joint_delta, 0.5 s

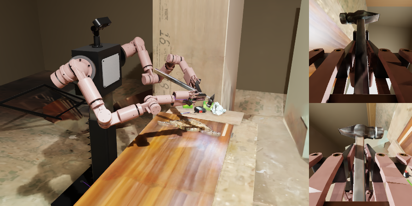R joints -53 72 64 -82 52 19 98, 628 -39 323, 72 69 -8, -31 22 -93, 19. L joints -131 -114 101 -92 -16 66 -81, 597 -13 340, 53 -76 -36, 30 -23 93, 20. Camera 930 -1680 888, -32 88 -34, 94 34 0

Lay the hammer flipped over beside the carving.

R500500499500501497498532 L501499499500500499502480
